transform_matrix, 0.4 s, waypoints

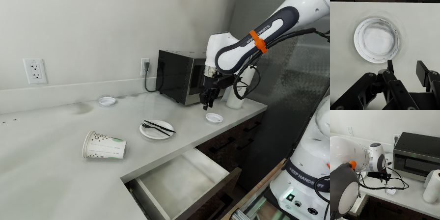R 441 2 87, 3 -16 -99, -6 98 -17, 40. Camera -14 658 396, 70 -57 -42, -59 -80 11
matrix: -0.998 -0.064 0.026 0.441 -0.067 0.984 -0.164 0.002 -0.015 -0.166 -0.986 0.087; gripper: 0.040

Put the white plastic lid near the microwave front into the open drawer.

matrix: -0.998 -0.060 0.012 0.422 -0.062 0.983 -0.172 -0.016 -0.002 -0.173 -0.985 0.020
